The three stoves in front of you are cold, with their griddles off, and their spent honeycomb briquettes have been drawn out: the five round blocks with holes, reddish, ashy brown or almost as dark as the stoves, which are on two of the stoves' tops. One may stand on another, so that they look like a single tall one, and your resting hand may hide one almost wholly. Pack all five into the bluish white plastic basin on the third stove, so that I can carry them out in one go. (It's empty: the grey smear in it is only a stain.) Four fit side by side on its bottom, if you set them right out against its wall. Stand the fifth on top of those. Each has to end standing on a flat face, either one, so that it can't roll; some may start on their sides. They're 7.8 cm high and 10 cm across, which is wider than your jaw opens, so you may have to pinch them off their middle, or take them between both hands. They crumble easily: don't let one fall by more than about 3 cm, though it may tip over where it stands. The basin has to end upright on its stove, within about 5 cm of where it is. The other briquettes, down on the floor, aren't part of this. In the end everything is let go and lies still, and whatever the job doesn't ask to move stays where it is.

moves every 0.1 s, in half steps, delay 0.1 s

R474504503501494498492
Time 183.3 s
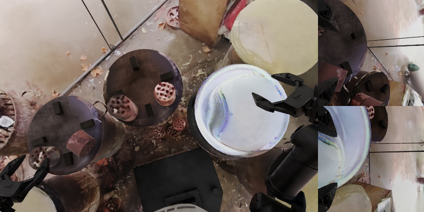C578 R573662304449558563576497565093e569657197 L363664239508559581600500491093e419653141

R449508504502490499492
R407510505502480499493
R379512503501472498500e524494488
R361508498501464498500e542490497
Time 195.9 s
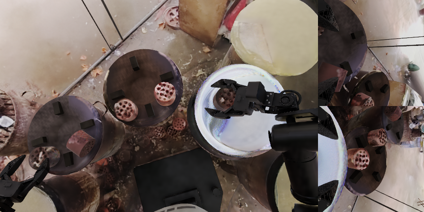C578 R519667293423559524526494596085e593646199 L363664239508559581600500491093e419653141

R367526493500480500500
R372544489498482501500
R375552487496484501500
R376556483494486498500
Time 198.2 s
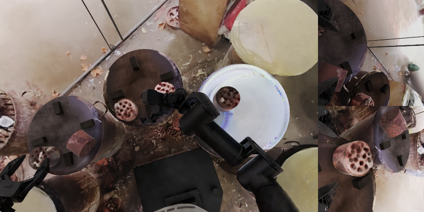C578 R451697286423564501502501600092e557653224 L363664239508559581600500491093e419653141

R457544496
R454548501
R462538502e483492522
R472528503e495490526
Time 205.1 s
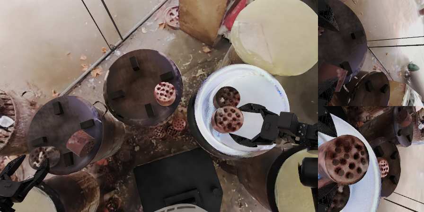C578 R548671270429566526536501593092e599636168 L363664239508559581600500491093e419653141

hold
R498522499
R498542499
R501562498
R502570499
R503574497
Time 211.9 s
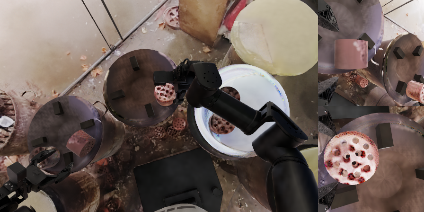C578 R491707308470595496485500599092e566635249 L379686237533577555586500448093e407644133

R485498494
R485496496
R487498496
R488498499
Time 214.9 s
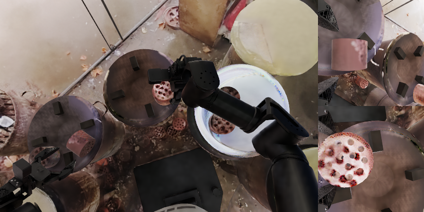C578 R489691304468594494482500598092e570631251 L381691241532577555586501449093e407645135

R539376465505486518490 L522542531
R544378456507488519490 L516530523
R551386444507490519490 L507514512501500498460
R561392438508492517490 L503504505501500498460
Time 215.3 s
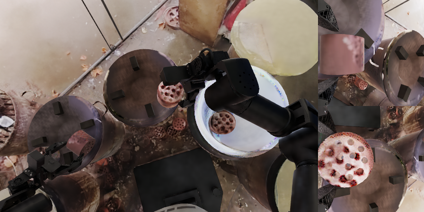C578 R498666295456589494474493596092e587626246 L384698245533577555586500448087e408647138

R582424438507498512490 L501500502502500501460
R597450438506502508490e609462417 L501498502502500501460
R608488441506506500490e609456396 L501498502500500500460
R617510448510508494490 L501498502500500500460
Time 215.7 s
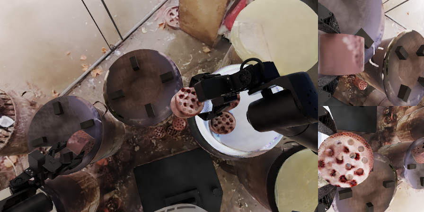C578 R517654283450587499475486596092e606621229 L384698245533577555586500448078e408647138

R624526450512502489490 L501474502
R633530457515498483490 L501450502
R630548466516488482490 L512430522516494496490
R624564473516476480490 L526424539529486492490
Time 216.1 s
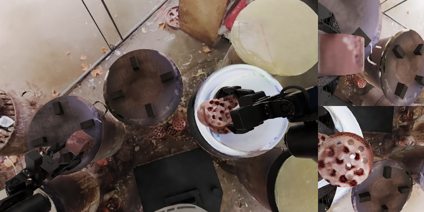C578 R541660274459591508466477591092e618617206 L386690247533574558586501450078e412649138

R610566479507464483490 L558444554543478481490
R595558481499454487490e521458485 L575462565551470473490
R587540494489450488490e529432544 L592484570550466464490
R585530495479450486490 L596492571546466461490e634510496
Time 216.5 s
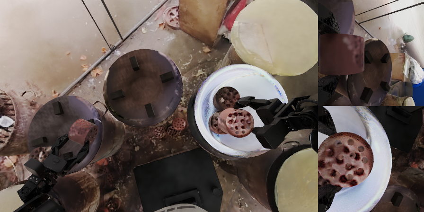C578 R561671270467594496435480573092e620612199 L399681260529544585595500468078e432655138

R573520498476458483490 L602498573540466455490e572492473
R564514495474466480490 L605508569531470450490
R544506498482476484490e500428575 L605510569522474446490
R534504499487486488490e496444551 L600506572517476440490e508502509
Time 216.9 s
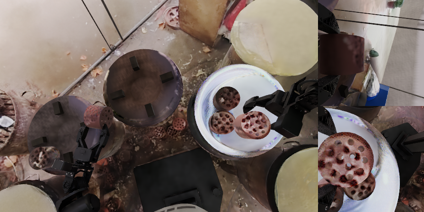C578 R573673269483595475416499555092e623599214 L418681276514513598595470491078e447655137

R518504495491492495490 L594500572509478438490e498508522
R507502498 L591500576501482438490
L586492578497488439490
L581488581491490435490e490516557
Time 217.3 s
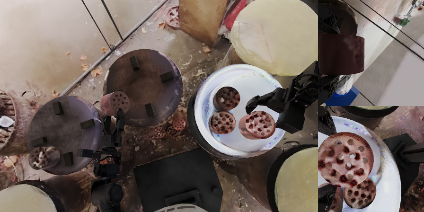C578 R575673269486595471414503551092e623593219 L434682291501508600571430505078e448657143

L583488580482494439490e482516563
L590490578477500443490
L603490571469504448490
L610492567464506450490e479506590
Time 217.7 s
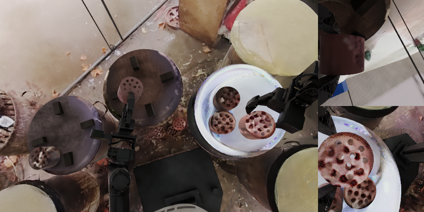C578 R575674269486594470414503552092e623593219 L451684305504529596533409526078e446659157

L626496548461510462490e477502589
L633508529458514473490
L623512508467514484490
L604508498477512493490
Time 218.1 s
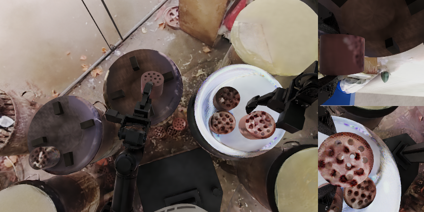C578 R575674269486594470414503552092e623593219 L476688311519554582515416552078e444659172

L564528495486508498490e484494533
L534538499
Re502488501 L504544499
Re502488501 L502534501e474498511
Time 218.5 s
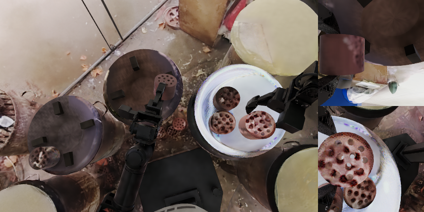C578 R575674269485594470414503552092e623593219 L485695310522559578516419557078e442658178

L499516502e474498511
hold
L501496502
L499496502
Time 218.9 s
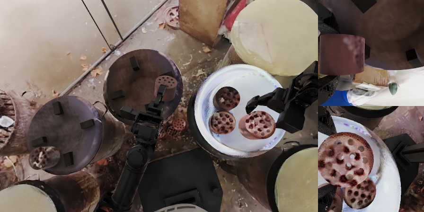C578 R575674269486594470414503551092e623592219 L485698309522559578516419557078e440658178

L499496502
L499496504
L499496502
hold
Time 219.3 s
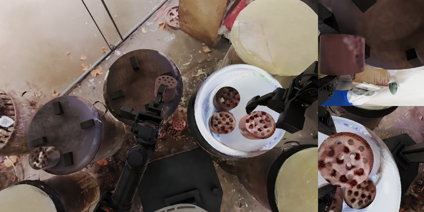C578 R575674269486594470414503552092e623592220 L485697310522559578516419556078e440658178

hold
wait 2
R499510498500488500490 L500500500498500499515
R499520496500476500490 L500500500498500499515
R504540493499480498490 L499498502500500500512
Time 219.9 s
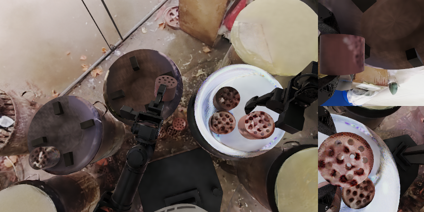C578 R574675269487594470410502544092e621589223 L485697310522559578517419556085e439658179

R504556493499486498490 L500502500500500500506e467494515
R507572491499492498490 L496512486e454496508
R509580492 L493518473
R512570489 L488516453
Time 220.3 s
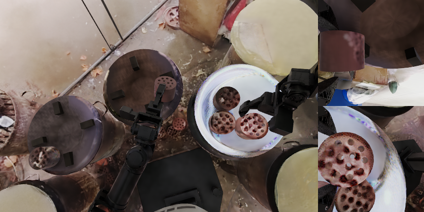C578 R574689269489595470408501538092e618585231 L484698308522558578517419555092e434658178

R511554491 L483510441
R508538494 L463490442494500500500e440496462
R507528496 L444472449491502502500e423488470
R505514495 L413458448490504506500
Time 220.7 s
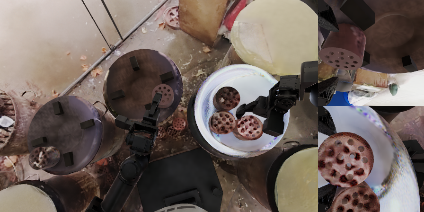C578 R575697268490595469408502538092e615583237 L475694296523562575519421559092e422656169

R505506497 L388458439486504506500
R505502497 L373466435485502510500
R505502497 L371474434484500512500
R505502497 L374484431484500512500e427458442
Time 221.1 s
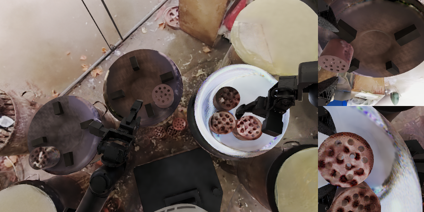C578 R575697268490595469408502538092e614583238 L454687285521570569525428565092e406650161

R505502497 L372488430485498515500e433452437
R505502497 L371494426485496515500
R503502497 L376494423487498517500
R503502497 L375500421486498521500
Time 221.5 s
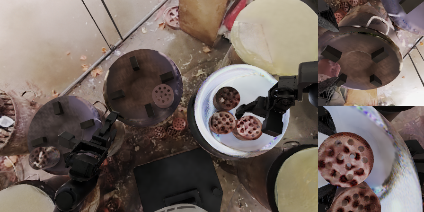C578 R575697268490595469408502538092e614583238 L429684270512577562533438571092e392638149

R503502497 L377504419487498523500
R503502497 L380508418487498525500e452406436
R503502497 L381512414486498527500e466408438
R503502497 L381514414486500527500
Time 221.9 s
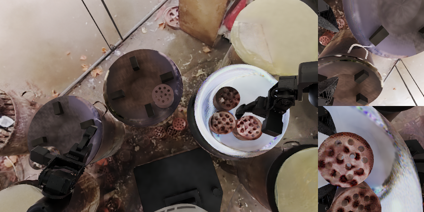C578 R575697268490595469408502538092e614583238 L404685254496583556543451575092e382621136

R503502497 L381518414485500529500
R503502497 L380520416487500532500
L382522417485502531500
L382522419483502531500
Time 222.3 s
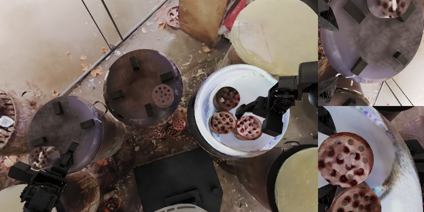C578 R575697268490595469408502538092e614583238 L379688237478584549557470577092e381609125

L381518422482504532500
L393516430482504528500
L404516442483504522500
L434510462487504515500
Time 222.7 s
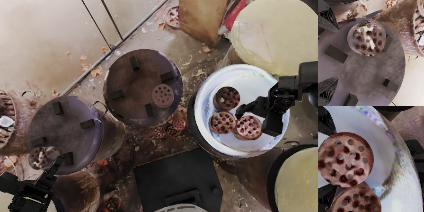C578 R575697268490595469408502538092e614583238 L356691223461583540565495576092e384605119

L455508475491502510500e501500498
L483504493e502504501
L499502502
R503502497 L504502507
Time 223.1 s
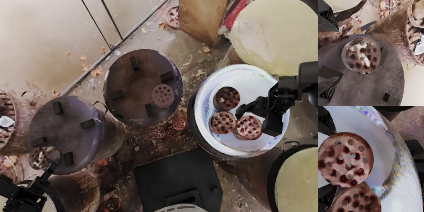C578 R575697268490595469408502538092e614583238 L350691219457583536566502575092e384604118

L506502508
L507502506
L506502508
L505502505
L503502503
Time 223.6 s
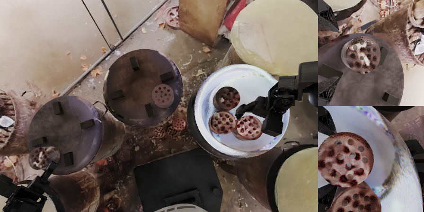C578 R575697268490595469408502538092e614583238 L350692220457583537566501575092e384604118

hold
hold
hold
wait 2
R503502497498500499514
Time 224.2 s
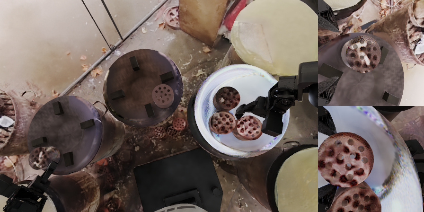C578 R575697268490595469408502538092e614583238 L351692220458583537566500575092e384604118

hold
R503502497
hold
hold
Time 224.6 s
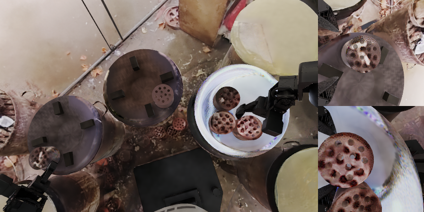C578 R575697268490594469408503538093e614583238 L351692220458583537566500575092e384604118

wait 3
R502502501
R503504503
R503504505
R504506507
R507480512
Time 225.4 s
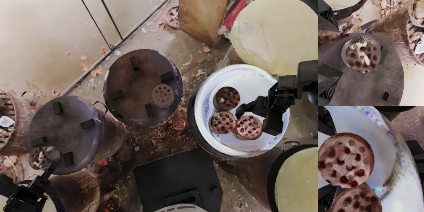C578 R576698268490594468408503538093e614583238 L351692220458583537566500575092e384604118

R508454517
R494432521503506505500
R484418520506512510500
R456420508507532521500
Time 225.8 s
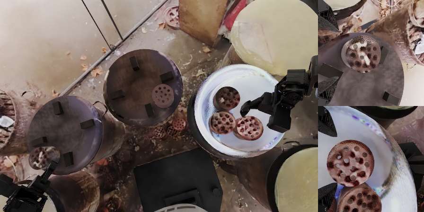C578 R578687269489594467409504541093e617587230 L351692220458583537566500575092e384604118

R432426499508552531500
R414438494502560536492
R404444500498562537492
R401450505493560533493
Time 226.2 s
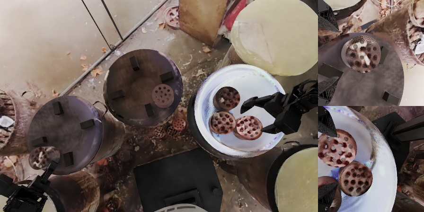C578 R563675268458588478435488575088e624600209 L351692220458583537566500575092e384604118

R396456508487560532500
R388460514482560528500
R384462519478560525500
R377464523477558523500
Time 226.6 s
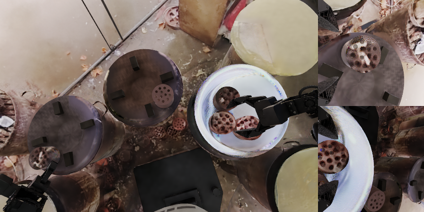C578 R541668270434575492480492598085e622608201 L351692220458583537566500575092e384604118

R374468527476556520500e484536533
R381472524477554514500e476546549
R385470526480552511500
R403474518484546506500
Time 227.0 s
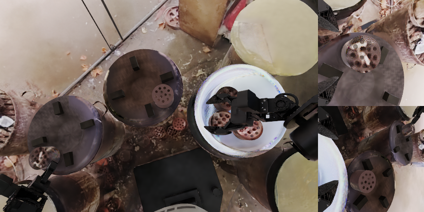C578 R517665275428568510524512596085e617618208 L351692220458583537566500575092e384604118

R418474516489540503500
R428482519492538500500
R429488522492536498500e367616558
R430504528493534494500
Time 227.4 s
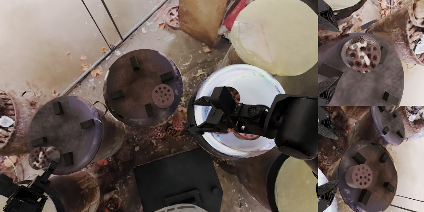C578 R502665278435572525554520582085e600636219 L351692220458583537566500575092e384604118

R431526532493536488500e425532560
R423566538496542478507e438514557
R424602541496548470507e422524549
R451624528499544468506e421536515
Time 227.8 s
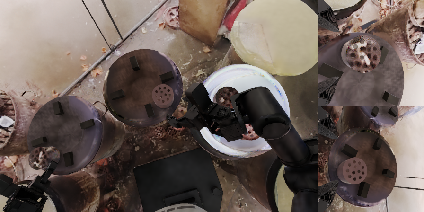C578 R492675287453578540576513564089e587643225 L351692220458583537566500575092e384604118

R476616512501532475500
R501580511502522484500
R510552503501516490500
R511522505502510494500
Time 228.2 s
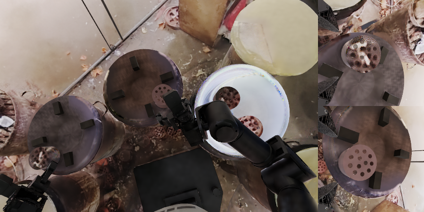C578 R490693290472583549587501549092e577649224 L351692220458583537566500575092e384604118

R504506499
R503498503
R503498503
R503498505
R501496504
R501496502
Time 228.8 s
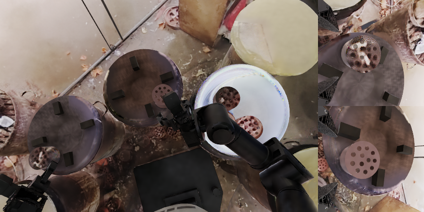C578 R490694289473583549588500548092e576650223 L351692220458583537566500575092e384604119

hold
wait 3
R494516515 L487516511
R486534527 L476534520
R482550532 L469548522
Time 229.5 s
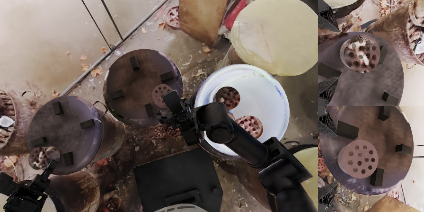C578 R489697293473582550588500548092e575650224 L348695222458583537566500575092e381604122

R481556532 L470556525
R485546525 L476546518
R489534518 L482534512
R489516516 L487516509
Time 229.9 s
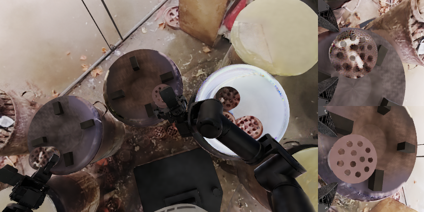C578 R486706298473583549588500548092e572649227 L343704226458583537566500575092e377604130

R492504512 L487502509
R492496512 L489496509
R493498510 L489496509
R493500510 L491498508
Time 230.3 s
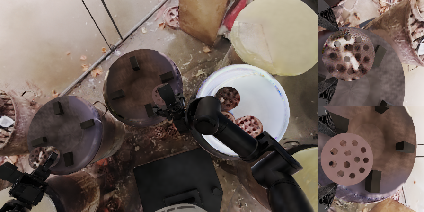C578 R484706301473583549588500548092e570649228 L341704228458583536566500575092e375603133

R497500510 L491496508
R500500506500500500460 L494496507502500501460
R501500504500500500460 L496496505502500501460
R501500504500500500460 L497496503500498500460
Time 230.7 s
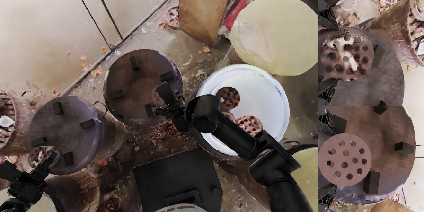C578 R483706301472583549588501548093e569649229 L340704228458583536566500575093e374603134

R501500502 L497496503
R503500503 L497496503
L497498503
L498498501e504508495
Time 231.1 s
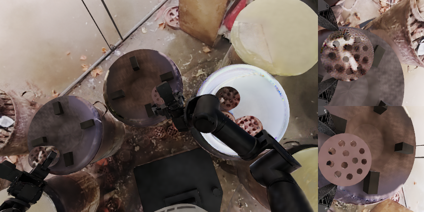C578 R483706301472583549587501549093e569649229 L340704229458583536565500576093e374603134

R501496502 L499494502e506508493
R501492502 L500492500
R501484502 L499482502
R499474502 L500476500
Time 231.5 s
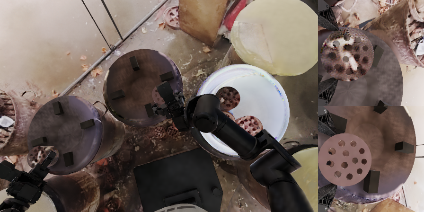C578 R484704301473583548588500548093e569649230 L340701229458583536565501576093e375603133

R495472503e488504499 L500478500
R495476503e486504498 L500482500
R496486501 L500492500
R498496499
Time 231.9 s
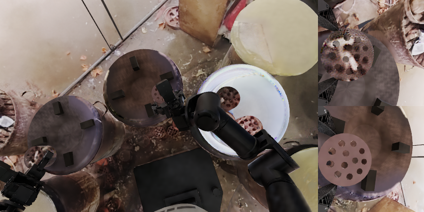C578 R484701302473583549588500548093e568649230 L340698229458583536565500576093e376604131

R496498499
R496498499
R496498499
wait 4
R501474498 L506480500502502501490
R502450499 L511460499
R514412496509498507490 L546454505510508501490
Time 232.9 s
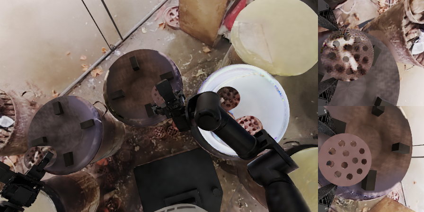C578 R484697301473583548587500549093e569649229 L341695228458583536566500575093e378605128

R528388489514494510490 L582458511518514503490
R547382482513494512490 L615478518517518505490
R553380482513496512490 L626490532517520507490
R566384481514498510490 L633500544513524506490e513528499
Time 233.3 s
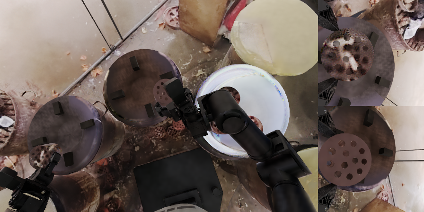C578 R491672297464576554585504553093e578646228 L360689233459575552575495566093e383608122

R571390478514498510490e600452493 L631502552507526504490e498530522
R593416481511506505490e611442475 L624492568505530505490
R607440481508512500490 L619484578504534507490
R623476483501522496490 L614480580502542507490
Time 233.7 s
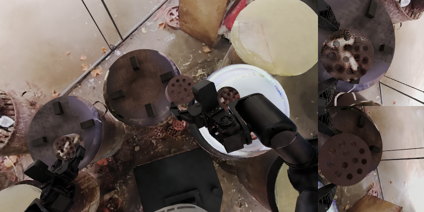C578 R511653292463570561587504549093e598637220 L388688248469571563589497546093e380613131

R635498486497528495490e579460410 L613480578500548506490
R641514488495534496490e565468396 L611484577498550506490e491538570
R642518490492538498490 L615488578499552504490e507558571
R637534493490540499490 L614492582502552501490
